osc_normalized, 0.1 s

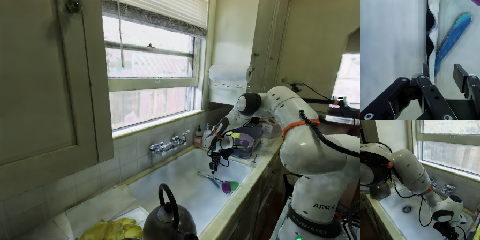R 553 -381 -95, -1 0 -100, -10 100 1, 40. Camera 13 621 609, 64 -72 -28, -74 -67 3

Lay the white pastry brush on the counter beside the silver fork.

[0.002, 0.004, 0.004, 0.000, 0.000, 0.000, 0.10]
